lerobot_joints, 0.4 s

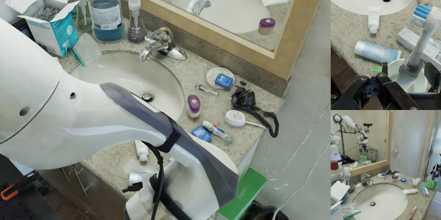R joints -14 14 -39 -133 59 114 34, 399 -265 124, 45 55 -71, 77 -63 0, 59. Camera 132 -474 874, 44 41 -80, 68 -74 0
{"j1.pos": -14.0, "j2.pos": 14.2, "j3.pos": -39.0, "j4.pos": -132.8, "j5.pos": 59.3, "j6.pos": 113.7, "j7.pos": 34.4, "grip.pos": 67}

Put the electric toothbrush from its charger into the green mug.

{"j1.pos": -14.3, "j2.pos": 13.2, "j3.pos": -40.1, "j4.pos": -132.2, "j5.pos": 57.3, "j6.pos": 112.5, "j7.pos": 35.7, "grip.pos": 67}
